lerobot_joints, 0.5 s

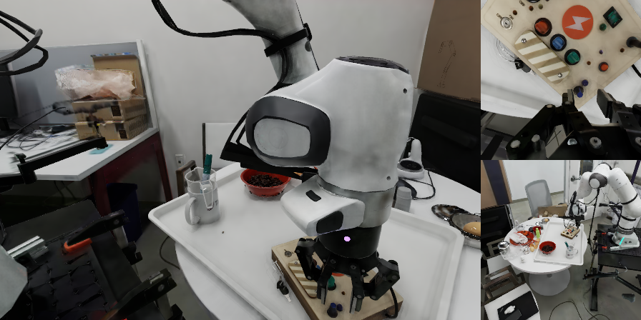R joints 1 43 -27 -129 56 160 84, 407 -268 66, -1 -1 -100, 39 -92 0, 34. Camera 136 -378 417, 59 71 -39, 75 -66 -6
{"j1.pos": 1.5, "j2.pos": 42.8, "j3.pos": -26.8, "j4.pos": -128.8, "j5.pos": 55.7, "j6.pos": 160.2, "j7.pos": 84.1, "grip.pos": 41}

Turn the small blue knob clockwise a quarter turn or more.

{"j1.pos": 17.3, "j2.pos": 29.3, "j3.pos": -42.3, "j4.pos": -134.3, "j5.pos": 40.5, "j6.pos": 151.2, "j7.pos": 99.1, "grip.pos": 40}
